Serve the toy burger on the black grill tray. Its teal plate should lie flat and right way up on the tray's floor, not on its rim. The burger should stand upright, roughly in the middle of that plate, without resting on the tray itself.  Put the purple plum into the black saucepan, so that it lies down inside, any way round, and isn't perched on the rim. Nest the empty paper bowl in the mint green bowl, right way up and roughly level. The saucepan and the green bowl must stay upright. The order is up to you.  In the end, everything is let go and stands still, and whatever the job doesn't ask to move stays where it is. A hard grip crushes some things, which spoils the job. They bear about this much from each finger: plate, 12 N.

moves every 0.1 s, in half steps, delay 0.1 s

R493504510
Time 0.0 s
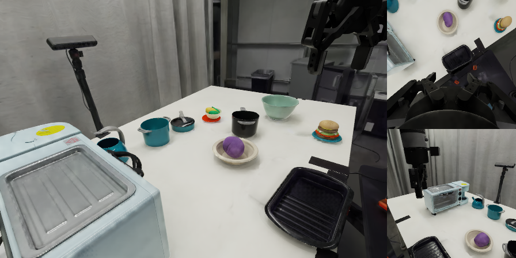C527 R557522338499600501596501528085

R478514539500496500500
R456532582500492500500
R437556621499486499500
R423584652499484499500
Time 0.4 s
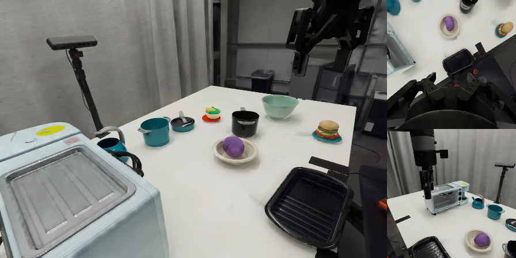C527 R552525347499600501595501531085

R419614669499482499500
R421640676499482499500
R429662672499480499500
R438674659499480499500
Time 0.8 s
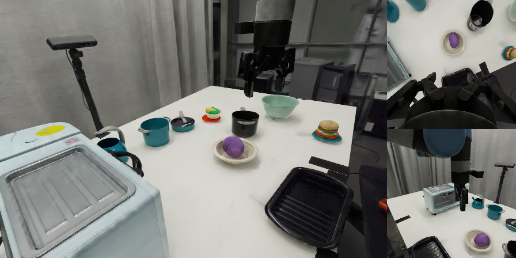C527 R538546377499600500591500541085

R454676636499482499500
R465662608499486499500
R479634578499488499500
R488588546500492500500
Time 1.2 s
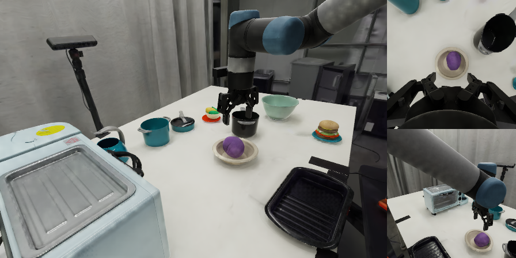C527 R529576401500600500586500551085

R498542520
R502512504
R503504500
R501504499
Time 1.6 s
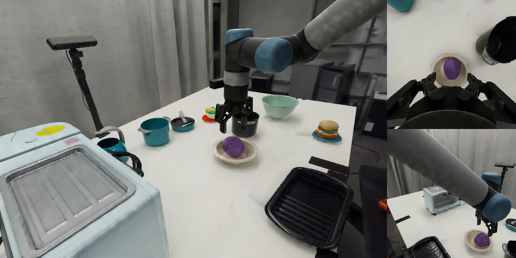C527 R528583405500600500585500553085

R501504499
R503504497
R501502499
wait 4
R501530499500498500500
R503582500500492500500
R504604498500490500500
R504570498499494499500
R503522497
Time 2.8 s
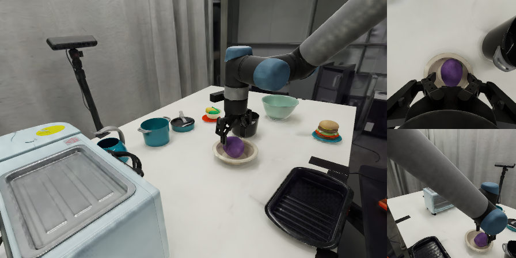C527 R529596405500600500583500556085

hold
hold
hold
R500498500501500501460
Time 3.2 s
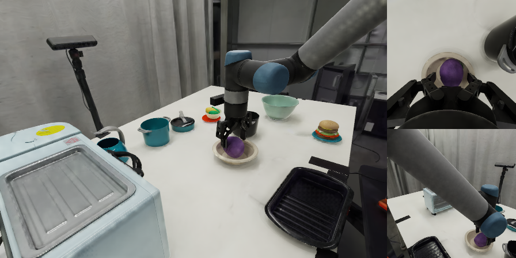C527 R529597405500600499583500556085

R500498500501500501460
R500496500500500500460
R499492501500500500460
R499490501500500500460
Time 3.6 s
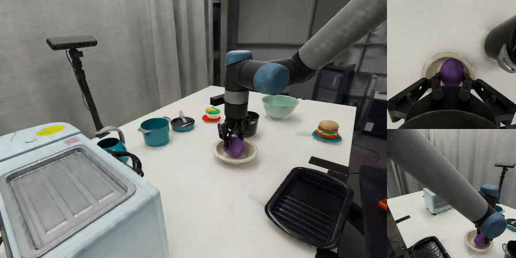C527 R529597405500600499583500556051

R499490501501500501460
R499480501500500500460
R499468501501500501460
R499464501
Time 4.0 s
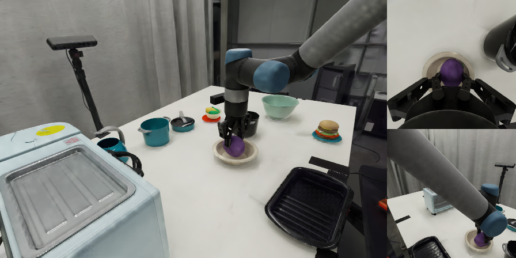C527 R529595405500600499583500556050

R499464501
R499464501
R499462501
R499460501
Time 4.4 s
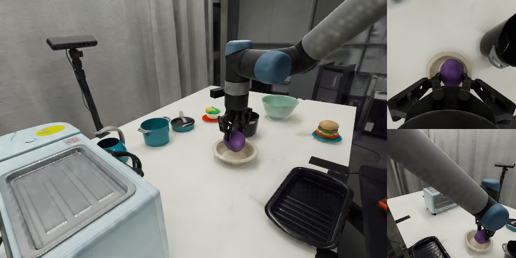C527 R529590404500600499583500556050

R497470503
R497468503
R497468503
R499462501
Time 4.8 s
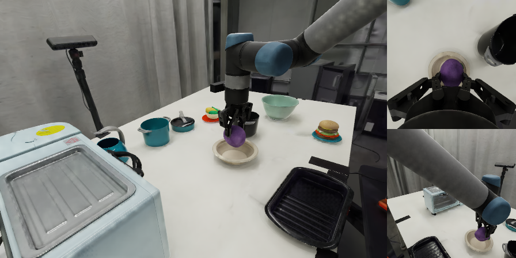C527 R529585404500600499583500556050

R497474503
R497486503
R497494503
R499496501
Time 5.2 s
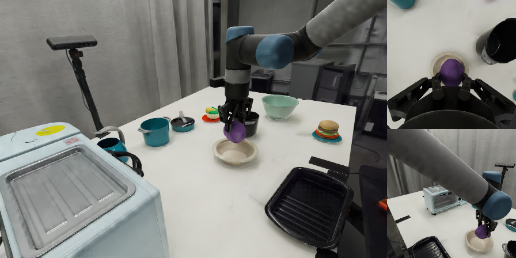C527 R529581405500600499583500556050

R499496501
R499496501
R499496501
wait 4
R507492525
R527476586
R560456661500504500490
R591444702499506499490
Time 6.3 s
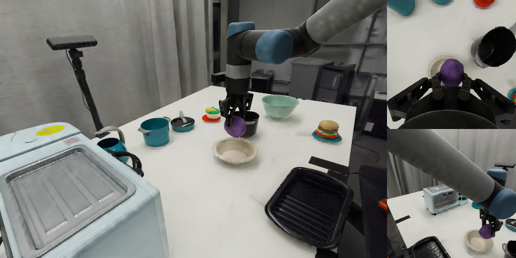C527 R532578414499600500583500556050

R603446691499508499490
R584464634
R546488563
R514504515
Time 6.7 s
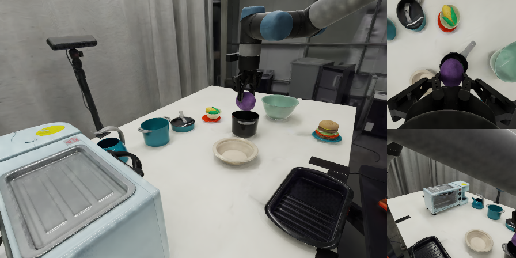C527 R547568444500600500585500553050

R501508499
R500508500
R500508500
R500506500
hold
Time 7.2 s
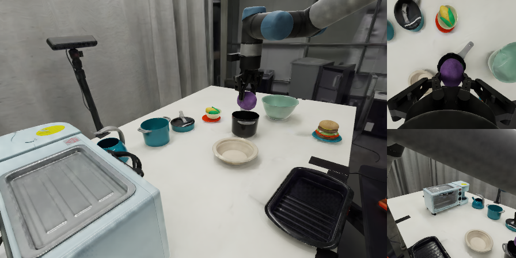C527 R548569445500600500585500553050

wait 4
R497548503
R497636503
R496674499
R498616496
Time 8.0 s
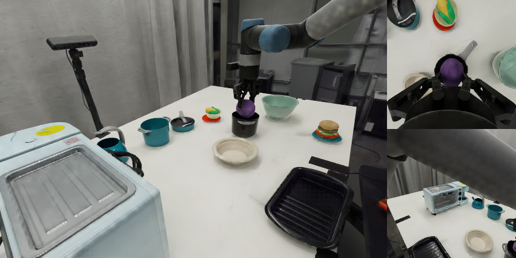C527 R548582445500600500585500553050

R498538496
hold
hold
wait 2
R500500497500500500514
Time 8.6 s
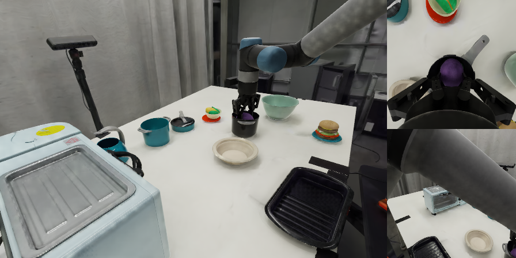C527 R547592445500600500585500553050

R499500499500500500514
R500500500500500500514
R500498500500500500509
hold
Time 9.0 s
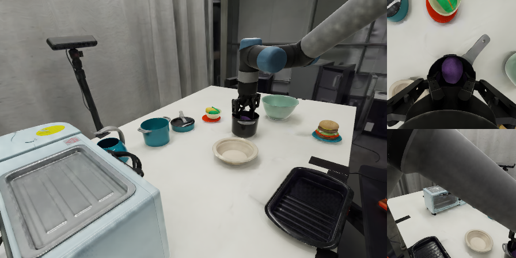C527 R547592445500600499585500553064

hold
hold
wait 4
R500486500
R500474500
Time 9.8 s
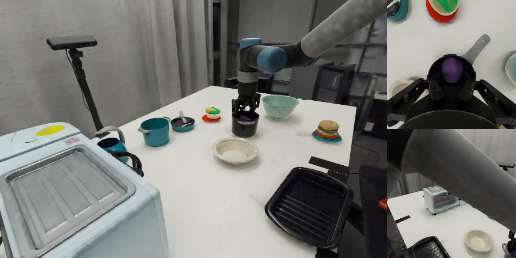C527 R547592444500600499585500553064

R499472501
R500472503
R500470503
R500470503
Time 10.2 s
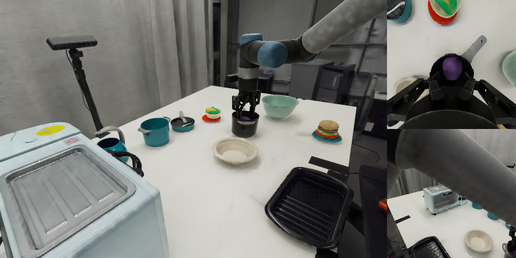C527 R547588444500600499585500553064

R499470504501500501465
R499468504501500501465
R500462503501500501467
R500464503501500499483
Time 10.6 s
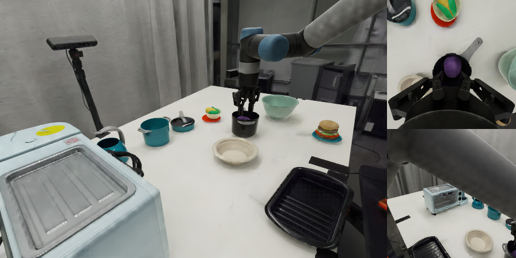C527 R547583444500600499585501553038

R500464503
R499464504
R499460504
R499462504
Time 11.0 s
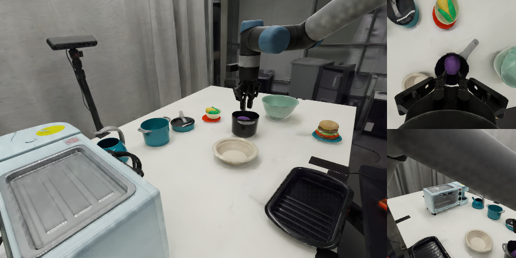C527 R548578444501600499585500553029

R500474503
R499488501
R499496501
R499496501
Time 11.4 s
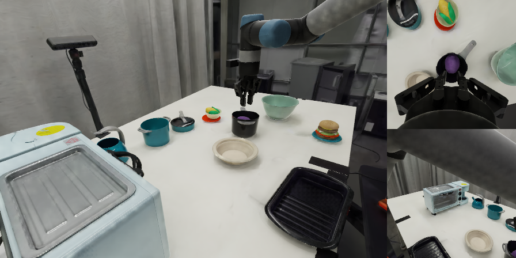C527 R547574444501600500585500553029

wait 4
R494504495501498499500
R479518476504494493500
R456536447508488483500
R434554414513482471500
R422562390518476462500
R416566369525472458500
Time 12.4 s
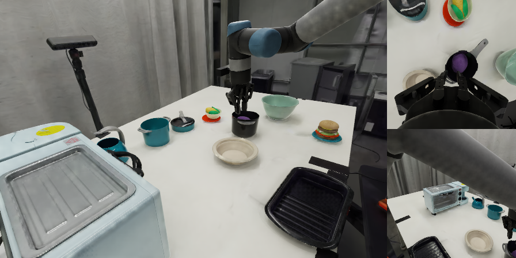C527 R539580434512599506579486559029

R418562354532468456500
R423554343536466457500
R433542338540466461500
R444528340542466465500
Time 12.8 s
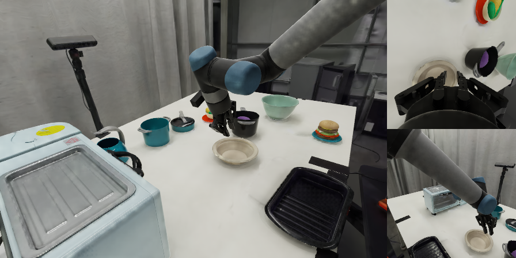C527 R524588409534589531559455567029

R457516347544468469500
R468504362541470475500
R479498382537476482500
R488498409528480487500
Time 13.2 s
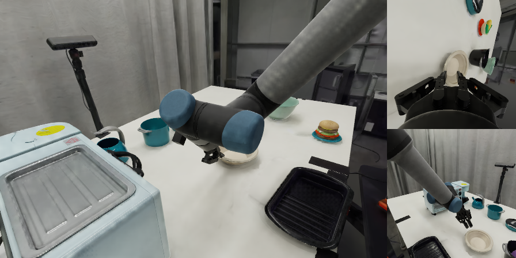C527 R516589383539570560536429560029

R495502442518488492500
R501506472507494495500
R502508491
R504510496
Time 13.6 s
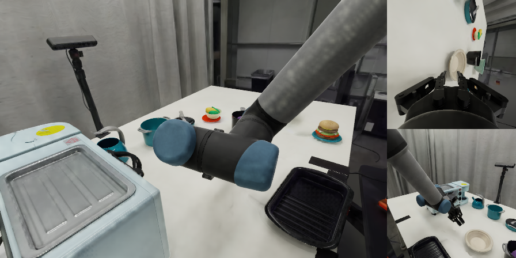C527 R514588373536562570529421554029

R503508497
R503508497
R503508497
R501506499
R501504499
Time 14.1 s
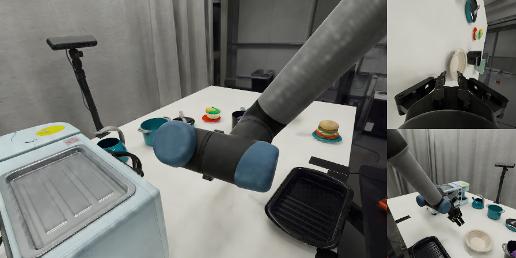C527 R515588373537562570529421554029

hold
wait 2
R503508508
R513526530
R526550555
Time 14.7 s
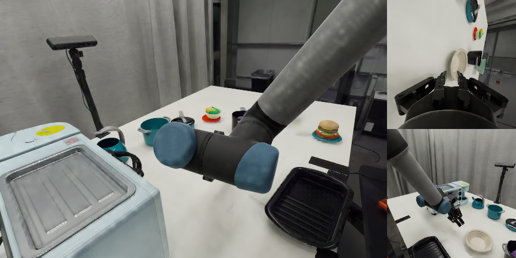C527 R515590374537562570529421554029

R538562572
R541560569
R533542551
R518522524
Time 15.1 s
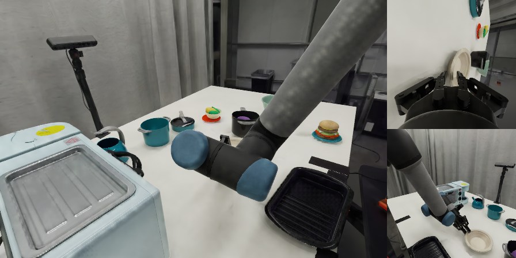C527 R521599385537561570529421554029

R506506508
hold
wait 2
R501504501500500500492
R501506501500500500492
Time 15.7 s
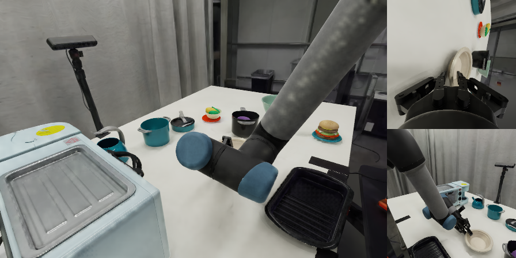C527 R522601387537561570528421554029

R500506500500500500492
R500504500
hold
hold
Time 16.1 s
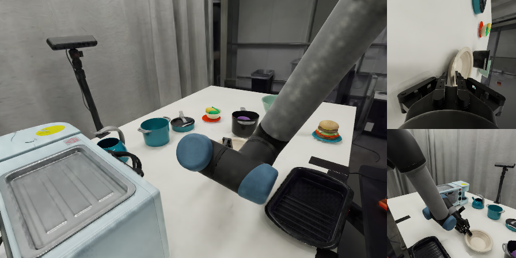C527 R522602387537561570528421555021

R499500501500500500493
R499500501500500500493
R500500500500500500493
hold
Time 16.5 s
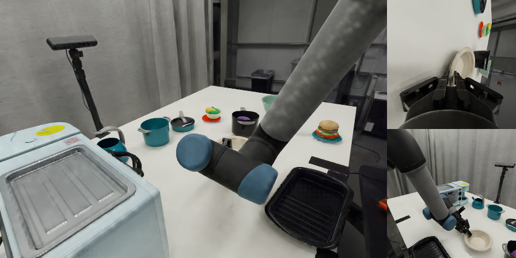C527 R522602387537561570528421555014

hold
hold
hold
hold
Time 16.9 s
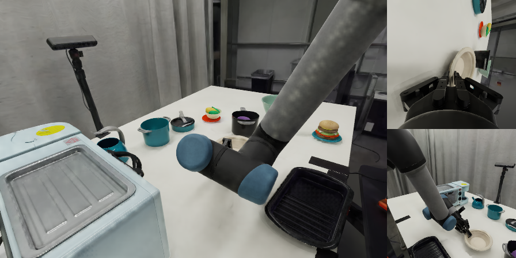C527 R522602387537561570528421555013

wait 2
R500488503
R500476503
R502466504
R502470504
R501470501
R500468500
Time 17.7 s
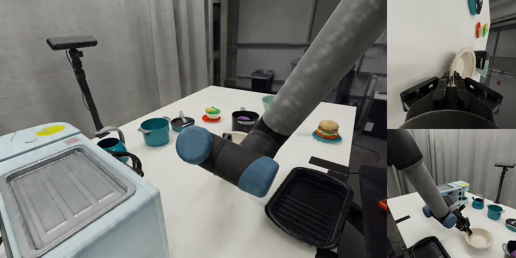C527 R522598387537561570528421555013

R500462500
R500460500
R500460500
R500462500
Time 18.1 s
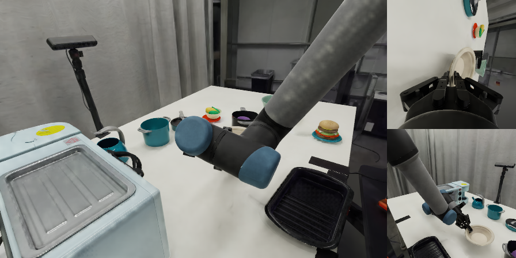C527 R522592387537561570528421555013

R500468500
R500468500
R499466499
R499462499
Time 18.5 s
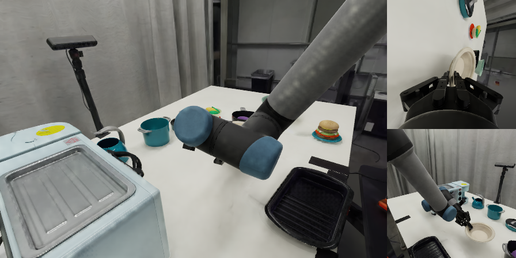C527 R523587387537561570528421555013

R499460499
R497460500
R497458500
R497464500
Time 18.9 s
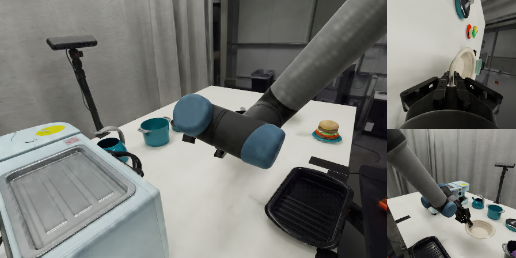C527 R523581387537562569528421555013

R497462500
R496462499
R496458499
R496460499
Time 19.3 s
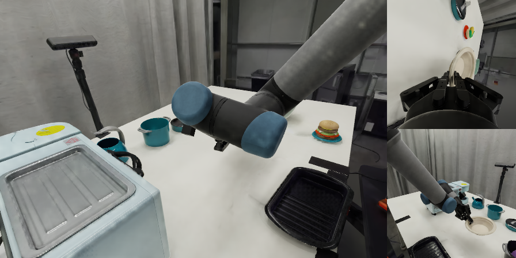C527 R523576387537562569528421555013

R497472500
R497482500
R497492500
R497492500
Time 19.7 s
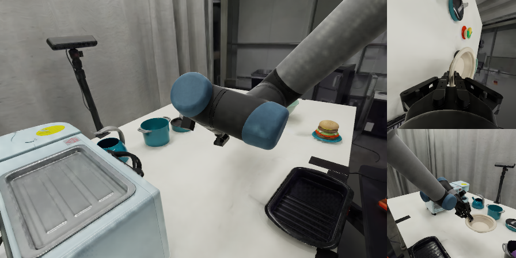C527 R523572387537562569528421555013

R497492500
R497494500
R497496500
hold
hold
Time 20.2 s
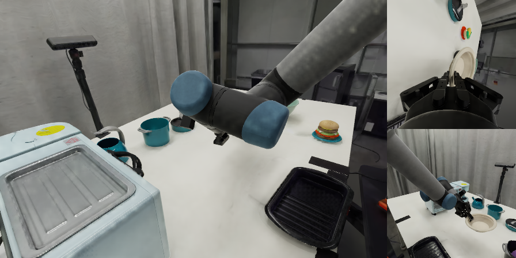C527 R522571387537561570528421555013

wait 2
R502500510
R511502536499500501500
R523506577497502503500
R541512620499502504500
R561516654
R585516678503502503500
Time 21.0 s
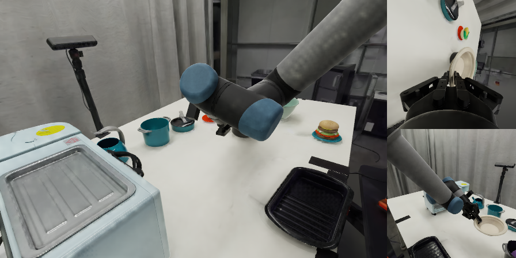C527 R527571402536563569531422555013

R610514692506502500500
R634510695507502498500
R658508690511502494500
R672504673512502492500
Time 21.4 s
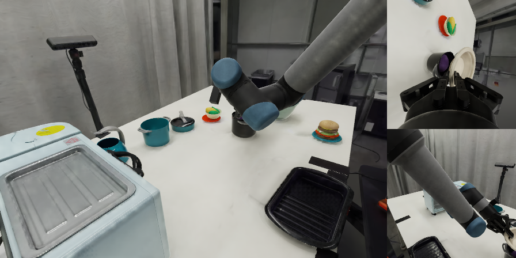C527 R546572436536560572532420551013

R678502652513502488500
R673498625513502485500
R655498596511504485500
R626500567509504487500
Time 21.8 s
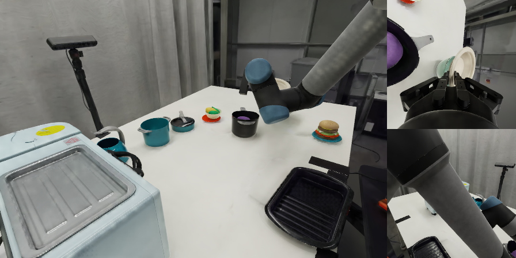C527 R577571462541550576526413543013

R580504539505502491500
R538506518
R512510505
R504510501
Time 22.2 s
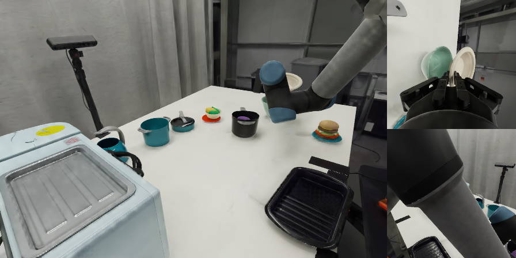C527 R590570469544545578523411539013

R504510501
R506508500
R504508498
R503506500
R501504499
hold
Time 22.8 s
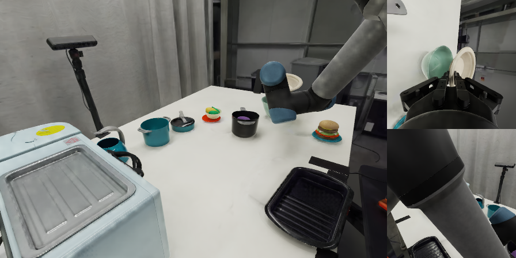C527 R590571469544545578522411539013

hold
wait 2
R500508503495500503500
R497524506485498508500
R496544507473498516500
